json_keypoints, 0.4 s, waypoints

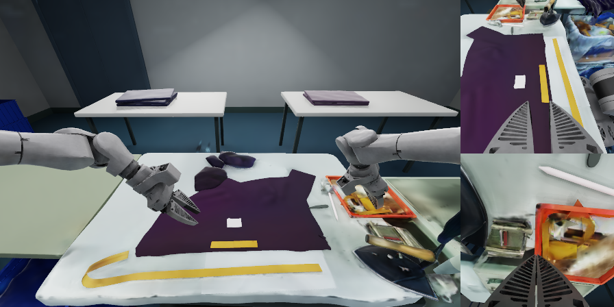R 552 -531 77, -3 -55 -83, 99 6 -8, 0. L 457 159 132, 0 -62 -79, -100 0 0, 36. Base. Camera 50 23 647, 84 2 -54, 2 -100 -1
{"right": {"points": [556.1, -464.7, 177.5, 542.3, -531.3, 78.2, 562.2, -530.0, 76.6]}, "left": {"points": [456.6, 232.5, 226.3, 428.9, 158.6, 131.7, 484.9, 158.6, 131.9]}, "base": [0.0, 0.0, 0.000]}

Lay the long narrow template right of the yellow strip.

{"right": {"points": [560.1, -472.0, 177.5, 534.2, -539.6, 79.4, 576.9, -537.0, 75.8]}, "left": {"points": [456.7, 232.8, 227.0, 427.8, 159.1, 132.4, 484.9, 159.0, 132.3]}}
